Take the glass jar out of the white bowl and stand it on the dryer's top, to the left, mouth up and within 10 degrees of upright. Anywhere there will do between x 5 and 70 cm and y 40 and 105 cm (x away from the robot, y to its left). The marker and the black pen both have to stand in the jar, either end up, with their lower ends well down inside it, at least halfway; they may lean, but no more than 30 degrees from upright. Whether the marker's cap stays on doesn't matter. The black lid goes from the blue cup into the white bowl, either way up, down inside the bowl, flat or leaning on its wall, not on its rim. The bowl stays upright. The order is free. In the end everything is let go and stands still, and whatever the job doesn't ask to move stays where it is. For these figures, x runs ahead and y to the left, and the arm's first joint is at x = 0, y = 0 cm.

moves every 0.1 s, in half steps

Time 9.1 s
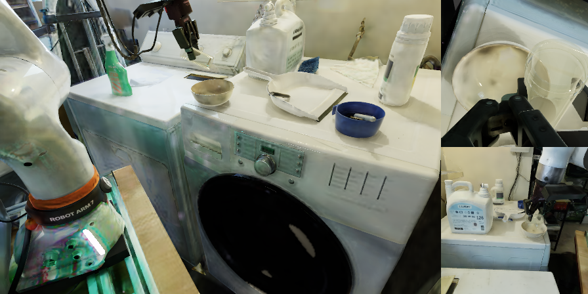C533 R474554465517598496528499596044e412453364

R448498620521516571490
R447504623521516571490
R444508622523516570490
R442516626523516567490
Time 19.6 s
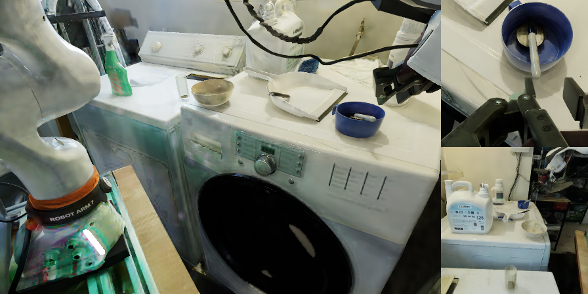C533 R574556364505577564600498495032e458463332

R512510509501496506500
R509510509503496505500
R507508505
R505504502
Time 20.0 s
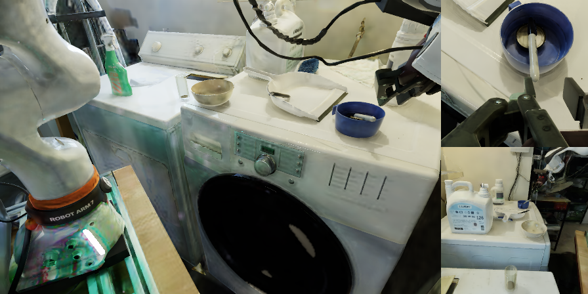C533 R575557365502577564600500496032e460465331

hold
hold
R498496501
R496496500
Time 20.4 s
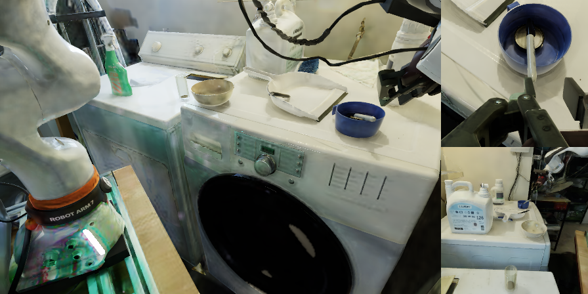C533 R576557365502576565600500497032e461466330

R496498500
R495498498
R495498498
R495498498
R495498498
R492518511498502501500
R488538525498504501500
R489554534
R493560536499506498500
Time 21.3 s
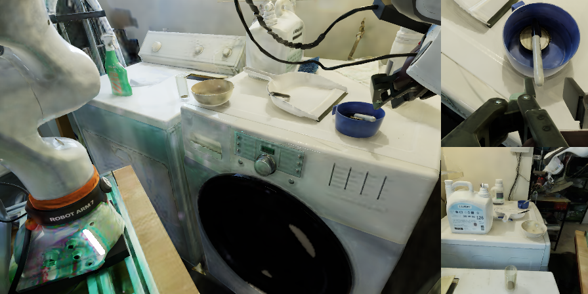C533 R574561367501576564600502497032e461466331

R499556535498508496500
R502544529500508496500
R506536524503506496500
R509532520503506496500
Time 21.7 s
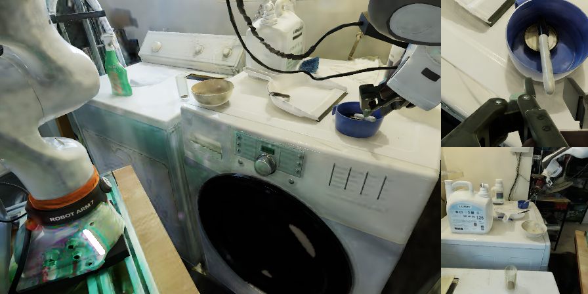C533 R573567371501577563600502495032e462466332

R511530519503504496500
R512530518503504496500
R511526517503504496500
R511526517504504495500
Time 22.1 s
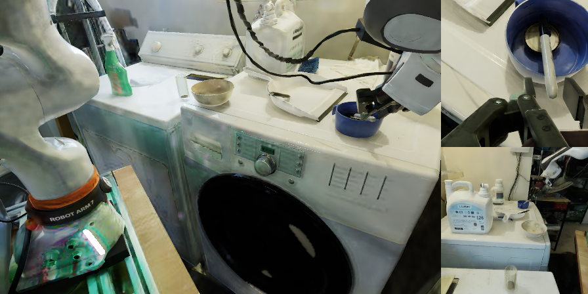C533 R573569372501577563600502495032e463466332

R511526517504504495500
R511526517504504495500
R512522514503504496500
R511518512502502495500
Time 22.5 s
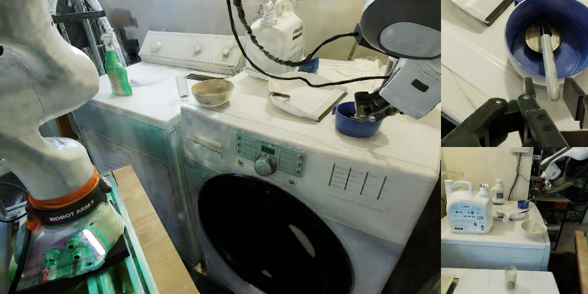C533 R573571373501577563600503495032e463467332

R512514509502502495500
R511512508502502495500
R511512508502504495467
R510512506502504495467
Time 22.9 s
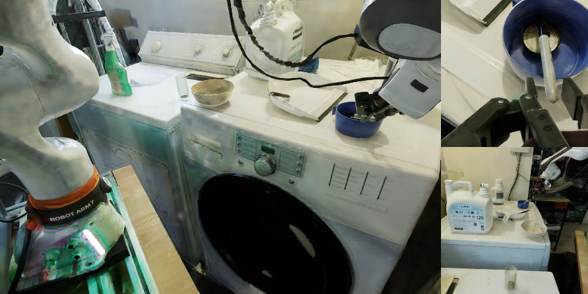C533 R574571374503577563600502494025e464467332

R508510507503502496470
R505508504503500496480
R503506501501500497490
R501504497502498499490
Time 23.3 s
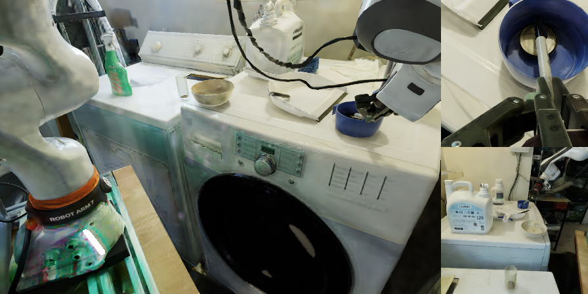C533 R574572375504576564600500493010e464467332

R498504496500498500490
R498504496
R499504498
R499504498
R499504498
R499504498
R499504498
R497504499
R499504498
R497504499
R497504499
R497504499
R497504499
R497504499
R497504499
R497504499
R497504499
R497504499
R498478492
R497452486
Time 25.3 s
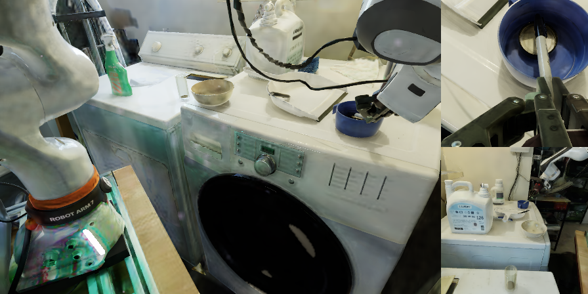C533 R574572374504576564600500493010e464467332

R492410482498496501490
R486372478496494500490
R463344502489484501490
R437332526480476502490
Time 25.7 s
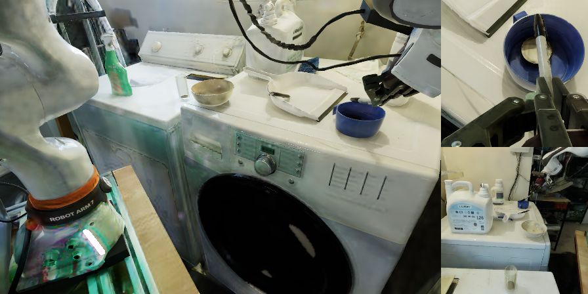C533 R573558373501577564600499499010e459464335

R408350557474468503490
R391368581470464503490
R380396598464462501490
R377416604463460500490
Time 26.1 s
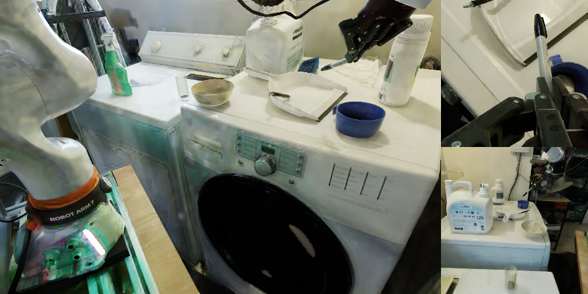C533 R560540386490584554598499520010e449457344

R371436606461458496490
R370448604460456494490
R369460602459456493490
R371464601459454488490
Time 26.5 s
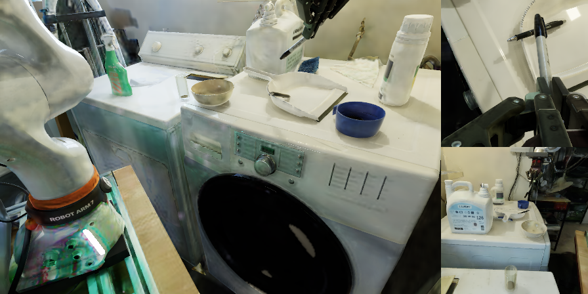C533 R542532406482592536589500545010e439454352

R372472600460454486490
R374476599460452481490
R378480597461452478490
R381484595461450476490
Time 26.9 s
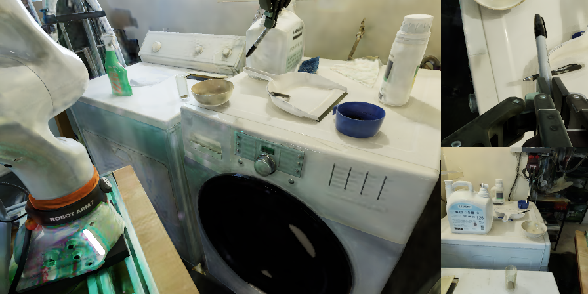C533 R524529425484597516573501569010e429453358

R386488595465450474490
R390490595466452471490
R396494596471452468490
R401496598473452464490
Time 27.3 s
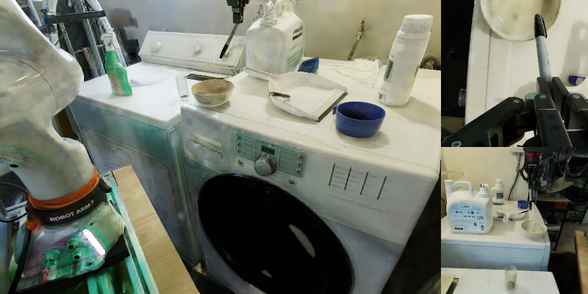C533 R506528443494600499550504587010e422452362

R404500603477452462490
R406504607479452461490
R406508611482452460490
R407510617487452459490
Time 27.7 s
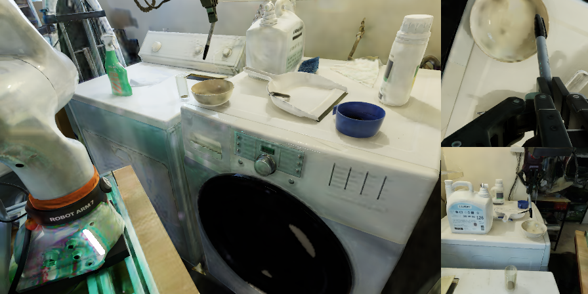C533 R490529461514598490524507597010e419453365

R407516625492452461490
R409522628494454464490
R409528633498456467490
R407530638501456470490
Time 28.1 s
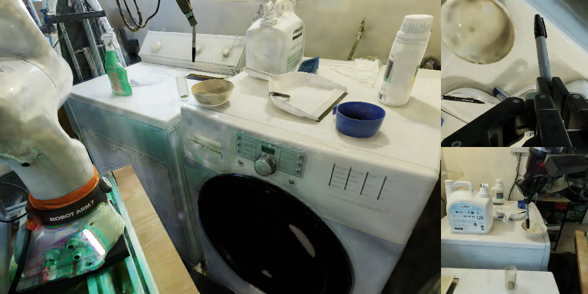C533 R474533478537593491498510599010e422454368

R407534645507460476490
R406540648509462479490
R413548637509468484490
R421552626507472484490
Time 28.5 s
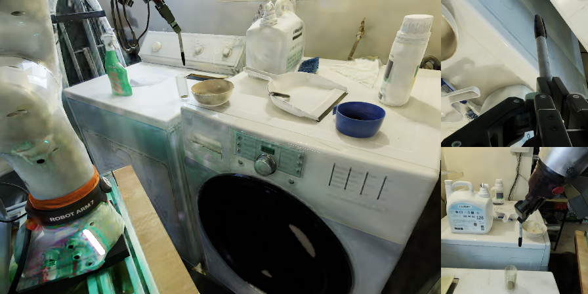C533 R458541497549587503476510597010e434459377

R443548600507480487490
R459540580506488490490
R483516553505496493490
R499494535506502494490
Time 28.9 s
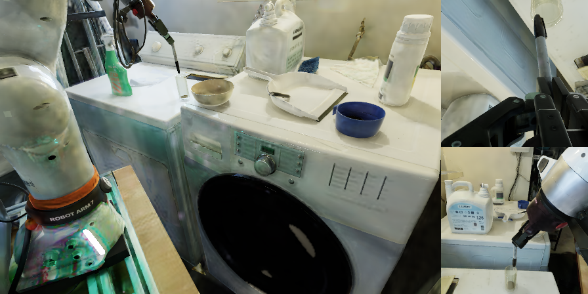C533 R450551507552585509467511594010e439465386

R509478520504504495490
R512468514506506494490
R510468510506506494490
R509468511504506495490
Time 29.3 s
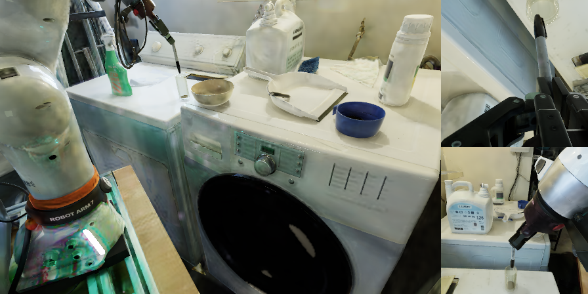C533 R451550509552585509467510594010e439466387

R507474508504506495490
R503484505
R499494503
hold
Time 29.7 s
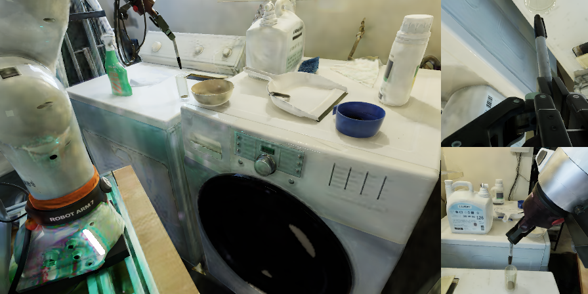C533 R452547510554584509470509595010e439466388

hold
hold
hold
hold
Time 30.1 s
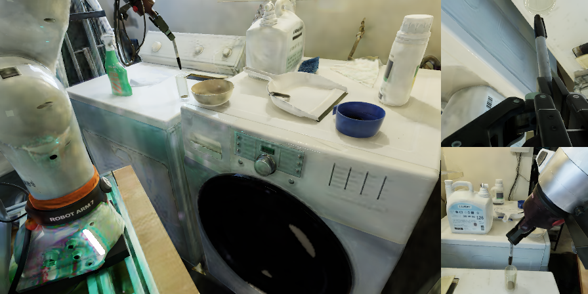C533 R451548510554584509470509595010e439466388

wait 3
R498516501
R492534502
R494554501
R496568500
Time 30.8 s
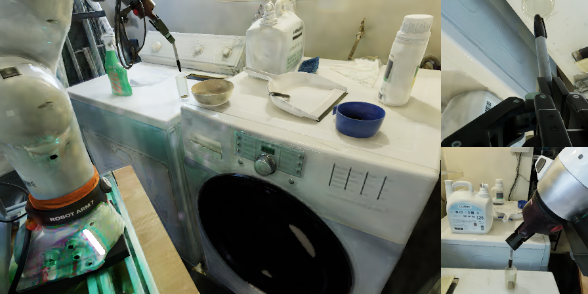C533 R451551510554584509470509595010e440468389

R499578498
R501582497
R502580499
R500574500
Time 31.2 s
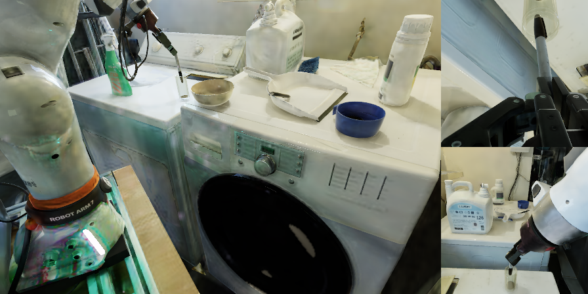C533 R451563509554584508471510595010e443471392

R500560500
R497550499
R497542499
R497536499
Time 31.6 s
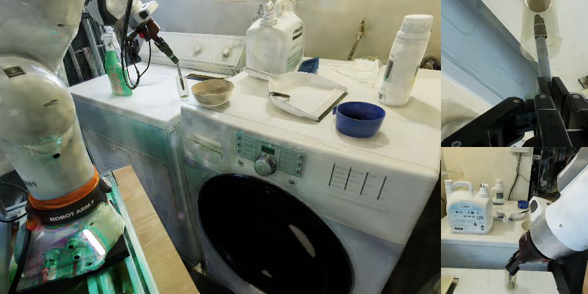C533 R451569509554584507471510595010e444473394

R500530500
R500524500
R500524500
R497524499
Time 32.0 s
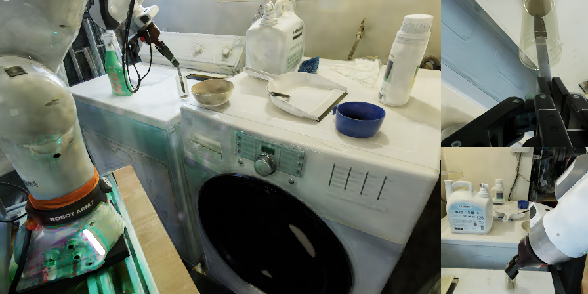C533 R451573509554584507471510595010e444474396

R497526499
R497522499
R499518498
R499512498
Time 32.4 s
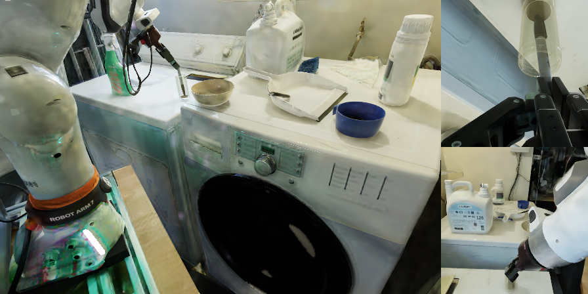C533 R451575510554584507471510595010e445475396

R499508498
R499506498
R499506498503496501521
R500504496502496499521
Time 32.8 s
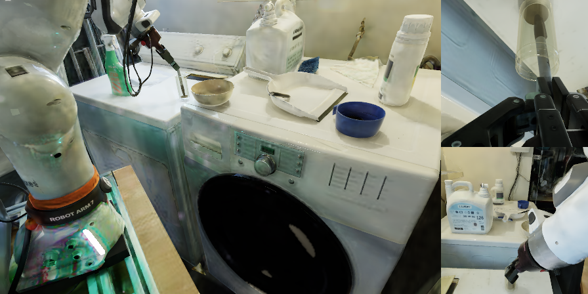C533 R451576510553584509470509595014e445475396

R502498495502498499521
R502494495501500497512
R502490495
R500492496
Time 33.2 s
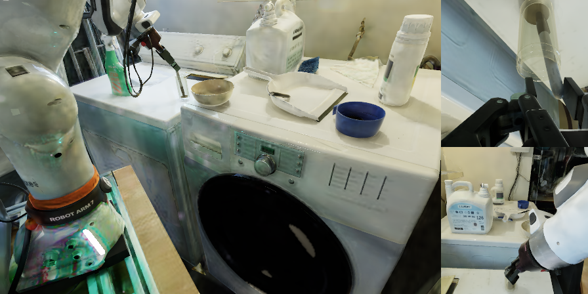C533 R451576510554584509469509595031e444474396

R499496498
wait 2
R499504498
R499504498
R497504499
R497504499
R497504499
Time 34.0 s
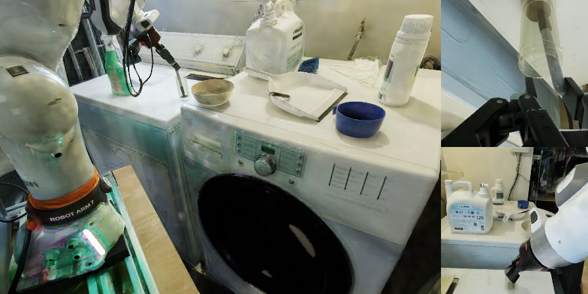C533 R451575509554583509469509595031e444473396

R497502499
hold
hold
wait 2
R491480500
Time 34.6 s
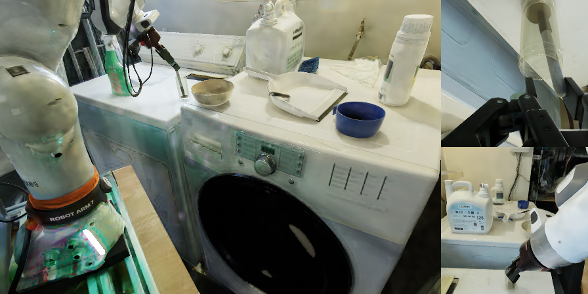C533 R451576509554584509470509595031e443473395

R481460499
R470428496
R465400494
R498386460498498501500
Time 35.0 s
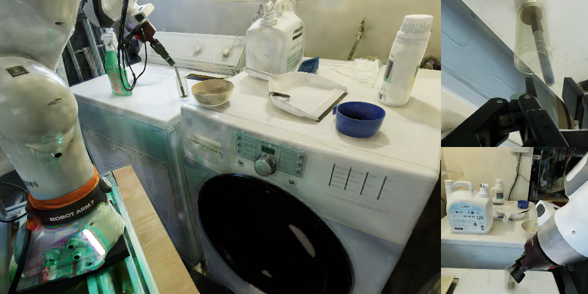C533 R446569509552585510471507595031e441470392

R534384429496498502500
R582404396495498503500
R611428375495496503500
R628454363495496503500
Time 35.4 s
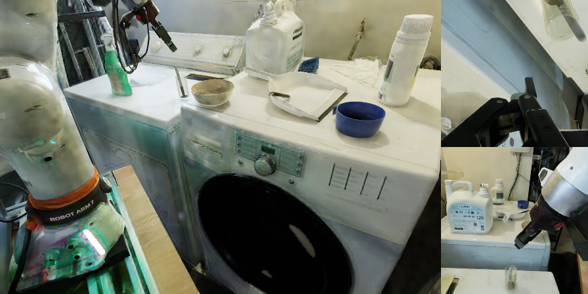C533 R455555498545589509471505596031e434460379

R632470359495496503500
R631478357495496503500
R629482358494496501500
R630482360494496501500
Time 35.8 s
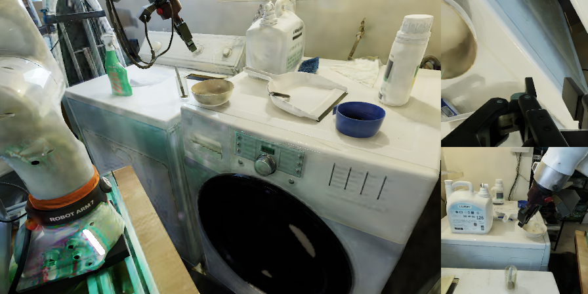C533 R474553480539592507472505596031e420453366

R629486365495496503500
R624492370495496507500
R623500375496496509500
R620506379495496512495
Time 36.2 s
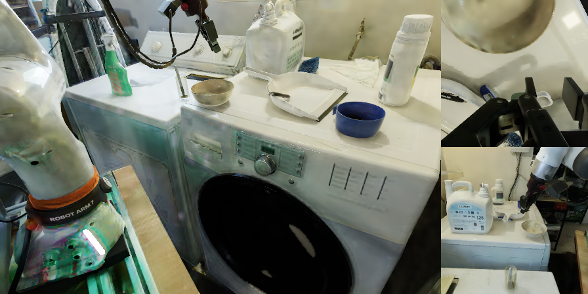C533 R495551461534594505473504596030e413452361

R620510381494496515495
R619514384494494515495
R619516389495494516500
R616522392495494519500
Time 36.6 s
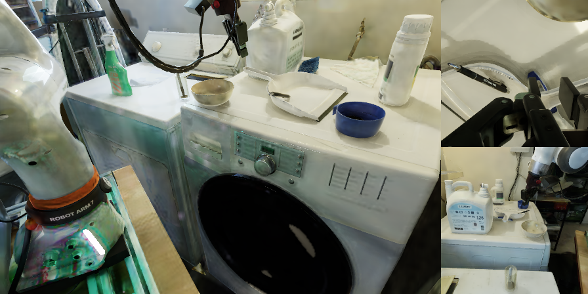C533 R514551443527596504474503597025e417452358

R617526397495494519500
R619528400494494522500
R622526403494494522500
R626528405495494523500
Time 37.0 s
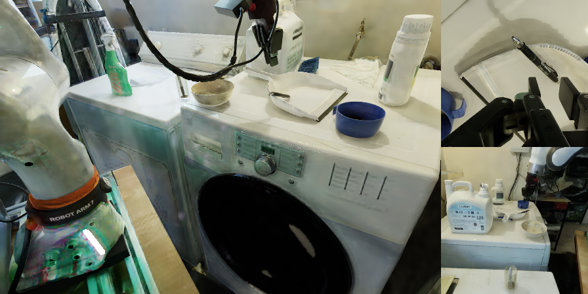C533 R532554425520598503475502597025e426452358

R627528407495494523500
R627532407495494523500
R630534408496494523500
R630536408496494523500
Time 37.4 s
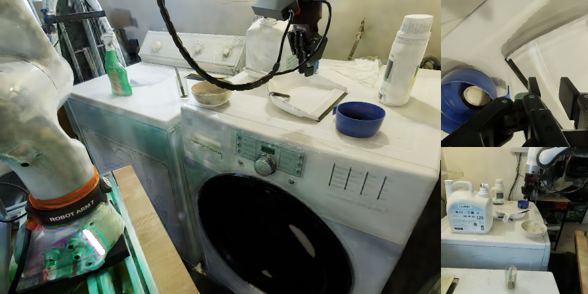C533 R550557408512599501476502597025e440455357

R631538407496494523500
R627540412497494520500
R623542416499494519500
R604540431497494515495
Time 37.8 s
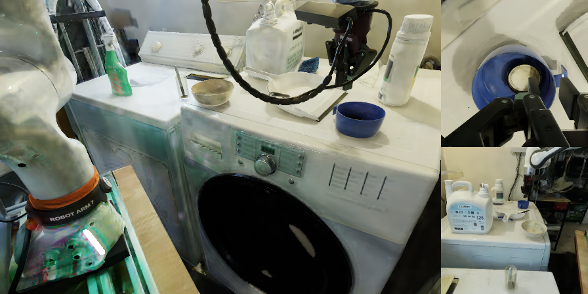C533 R568562394505600501476501597024e454461355

R587536443498494513495
R558526468497494511500
R532516484498494508500
R516508496497492506500
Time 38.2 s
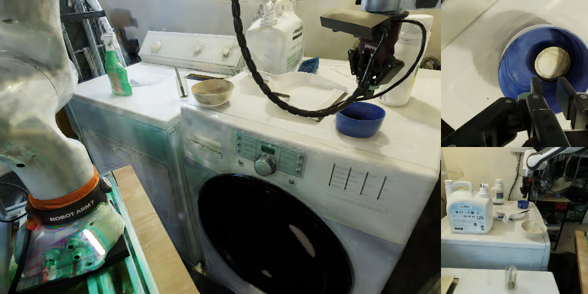C533 R576565388502600501477499597020e463466355

R507504496497492506500
R503504496497492506500
R503504496497494506500
R504506498497494504500
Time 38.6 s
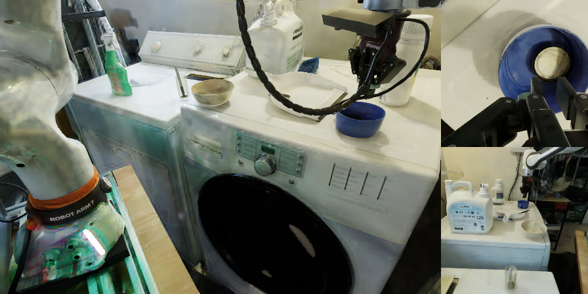C533 R576565388501600501475499597020e464466355

R505506497
R504506495
R502502495
hold
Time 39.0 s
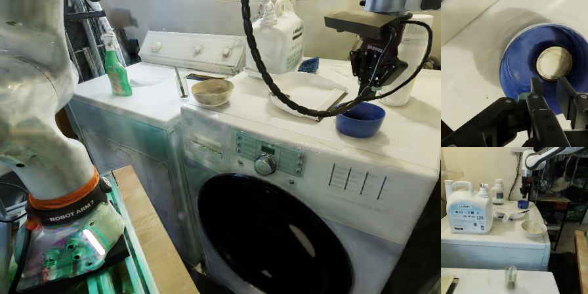C533 R577566388500600500473500596020e465468355

hold
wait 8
R499520498
R502540499
R504566498
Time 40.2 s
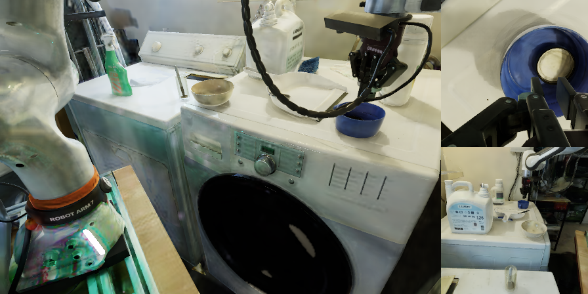C533 R576567388499600500473500596020e466468354

R506584499
R509588500
R509582500
R510568501
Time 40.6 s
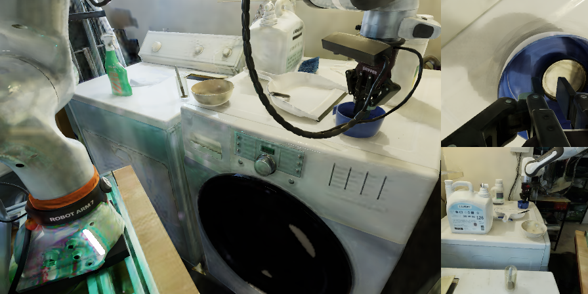C533 R576578388498600500472500596020e469470355

R510554501
R510544501
R509538500
R507528501
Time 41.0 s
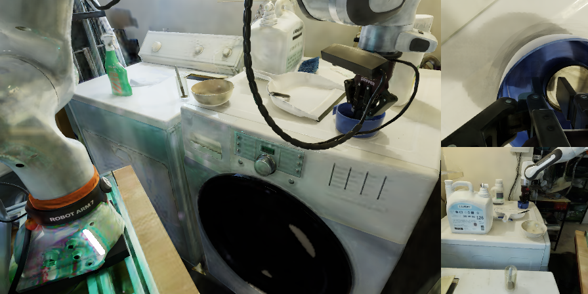C533 R577583388498600500472499596020e471472355

R507522501
R507516501
R508514502
R507512501500504496480
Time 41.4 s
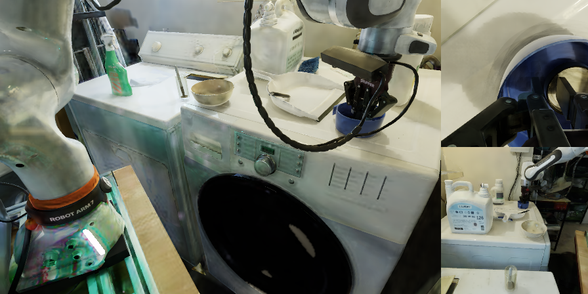C533 R577584388498600500472499596019e471472355

R507512501500504496480
R505512502498504496483
R502510504499504498492
R500508504
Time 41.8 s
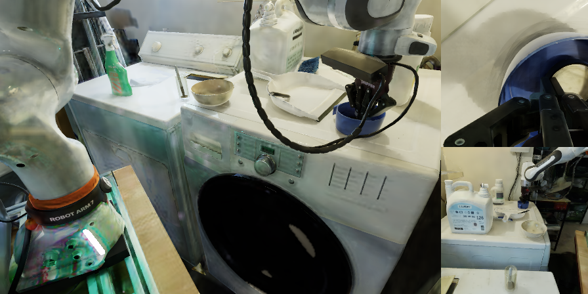C533 R577585387500600500473500596003e471472355

R499508503
R499508503
R499508503
R499508503
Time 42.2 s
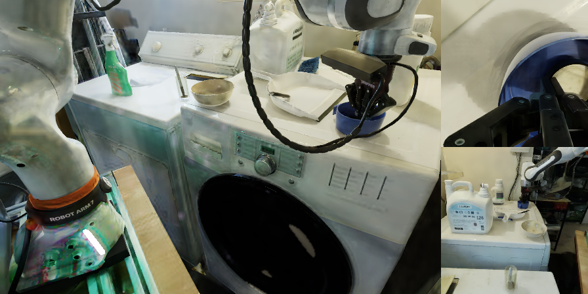C533 R578585387500600500474500596003e471472355

R499508503
R499508503
R499488503
R499468503
R499438503
R498408501
R497392499
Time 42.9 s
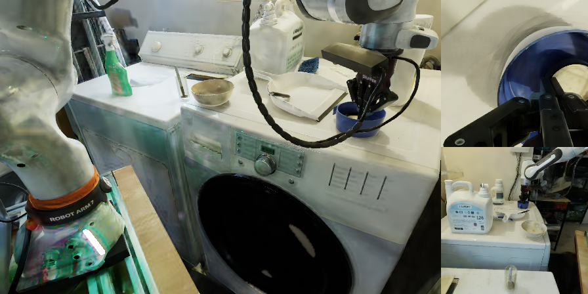C533 R578580388501600500474501597003e470471355

R493390499
R491416500
R489446501
R489468501503500505497
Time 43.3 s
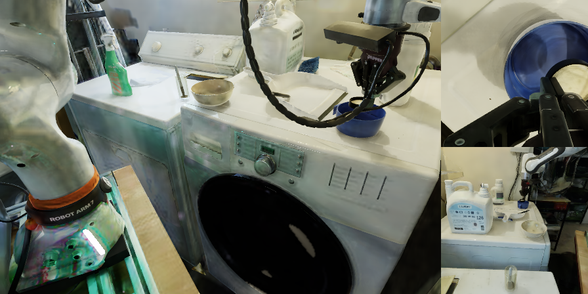C533 R579571387503600499474502597003e467469355

R490478503503500505497
R490480503503500505497
R490480503503500505497
R492478502
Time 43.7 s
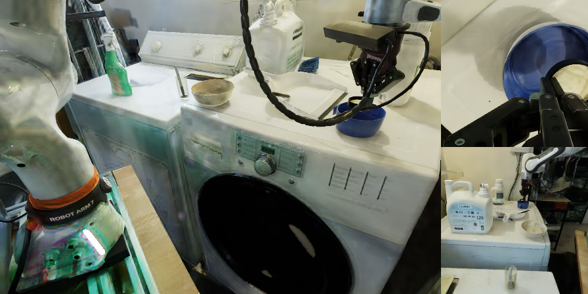C533 R578570388501600499475501597003e466468355

R496480502
R498486501
R500494500
hold
